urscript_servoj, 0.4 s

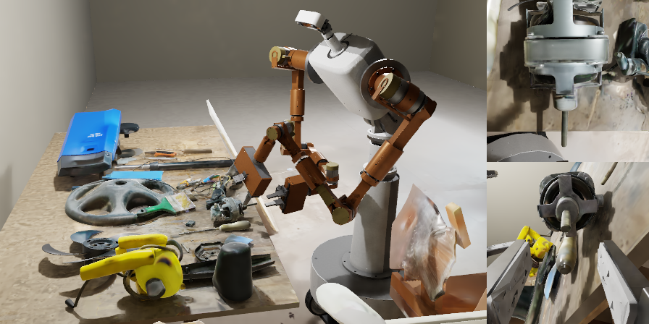R joints 143 -104 -150 -72 -84 73 159, 290 41 51, 99 10 -5, -1 -36 -93, 32. L joints 17 94 -62 -107 -20 105 -67, 425 95 127, 24 -44 -87, 11 -88 47, 84. Camera 991 1677 854, -32 -88 -34, -94 34 0
servoj([2.5027, -1.8211, -2.6233, -1.2592, -1.4586, 1.2754, 2.7803]) # right
rq_move(157) # right
servoj([0.3048, 1.6340, -1.0841, -1.8742, -0.3429, 1.8285, -1.1712]) # left
rq_move(0) # left

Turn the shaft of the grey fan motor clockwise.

halt
